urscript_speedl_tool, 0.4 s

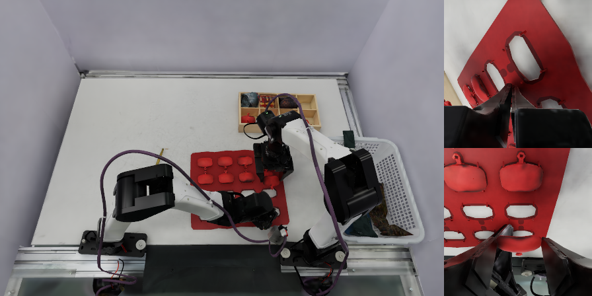R 171 862 399, 0 100 1, 100 0 6, 53. L 153 928 334, 66 70 28, -46 67 -59, 0. Camera 944, 1 86 51, 100 -1 0

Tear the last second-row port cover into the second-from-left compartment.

speedl(in_tool([0.120, 0.014, -0.021, 0.00, 0.20, 0.03]), a=5) # right
rq_move(126) # right
speedl(in_tool([0.029, -0.073, -0.039, -0.04, -0.01, 0.01]), a=5) # left
rq_move(255) # left
